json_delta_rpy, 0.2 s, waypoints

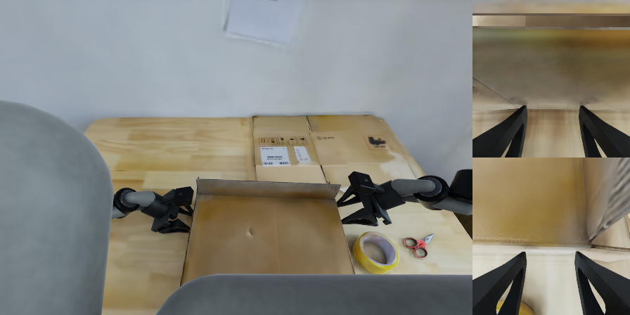R 373 -215 108, 2 69 -72, 100 -2 0, 45. L 384 182 35, -2 -70 -72, -100 3 0, 46. Base. Camera 66 62 632, 69 -1 -72, 0 -100 1

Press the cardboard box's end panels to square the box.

{"right": {"position": {"x": -0.1, "y": 3.7, "z": -0.2}, "rotation": {"roll": 0.1, "pitch": 0.0, "yaw": 0.0}}, "left": {"position": {"x": 0.0, "y": -2.0, "z": 0.0}, "rotation": {"roll": -0.1, "pitch": 0.4, "yaw": -0.4}, "grip": 0.51}, "base": {"forward": 0.0, "left": 0.0, "turn_left": 0.1}}
